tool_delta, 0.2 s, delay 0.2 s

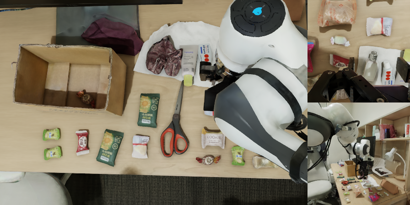R 66 755 178, -2 100 -3, -100 -2 8, 70. Camera 868, -15 97 17, 99 15 0

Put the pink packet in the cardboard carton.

R483433513501495503501
